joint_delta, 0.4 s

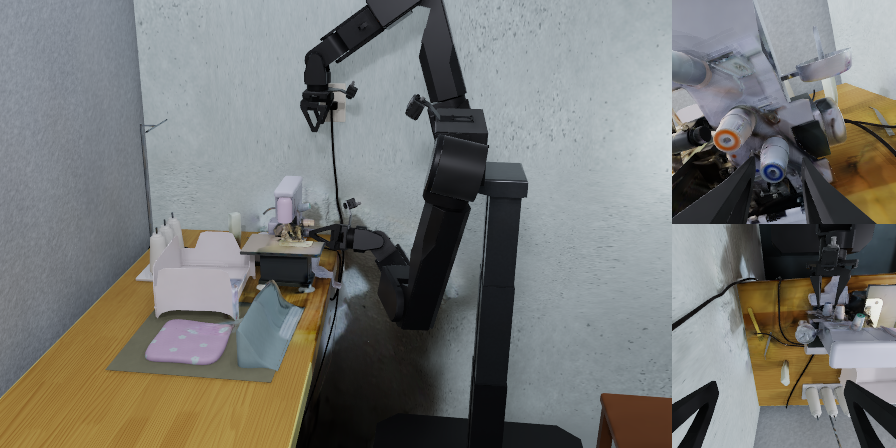R joints 17 172 2 -108 7 1 -54, 366 -241 366, 0 1 -100, 1 100 1, 99. L joints 12 11 -72 79 -46 62 -47, 359 -129 93, 100 -1 6, 2 -94 -34, 35. Camera 40 1715 805, 13 -93 -34, -99 -14 0

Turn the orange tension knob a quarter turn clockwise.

L503498499503498500501501
